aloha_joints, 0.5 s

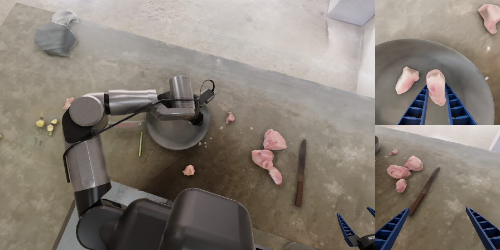R joints 43 -58 -68 -96 57 -80 30, 237 -513 159, 70 38 -60, 47 -88 -1, 101. L joints -98 56 -84 -97 -87 -68 -126, 431 95 44, 19 -11 -98, -48 -88 0, 27. Camera 135 25 931, 28 9 -96, 30 -95 0
[-1.707, 0.971, -1.466, -1.700, -1.524, -1.180, -2.197, 0.26, 0.755, -1.008, -1.181, -1.683, 0.995, -1.403, 0.521, 1.00]

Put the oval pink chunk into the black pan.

[-1.666, 0.958, -1.492, -1.699, -1.565, -1.141, -2.207, 0.40, 0.755, -1.008, -1.181, -1.683, 0.995, -1.403, 0.521, 0.99]
